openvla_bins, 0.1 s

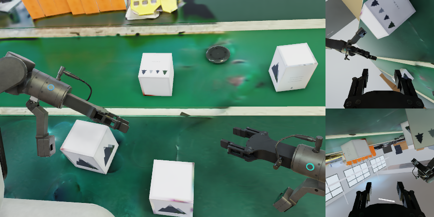R 160 67 626, -75 -23 63, -65 43 -62, 49. L -91 39 626, 89 44 16, -13 -10 99, 50. Camera 703, -8 -61 -79

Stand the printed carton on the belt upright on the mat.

129 111 135 124 119 153 172 121 115 138 105 118 119 174
